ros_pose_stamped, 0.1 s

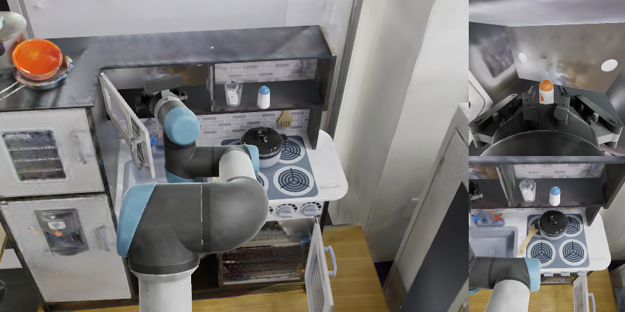R 859 185 495, 89 29 -35, 30 -95 0, 51. Camera -264 58 1354, 71 -6 -70, -7 -100 1
pose: {position: {x: 0.8593, y: 0.1849, z: 0.4946}, orientation: {x: -0.810, y: -0.126, z: -0.565, w: 0.089}}
gripper: {position: 0.0511}

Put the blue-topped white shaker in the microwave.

pose: {position: {x: 0.8268, y: 0.1738, z: 0.5191}, orientation: {x: -0.810, y: -0.126, z: -0.566, w: 0.089}}
gripper: {position: 0.0515}
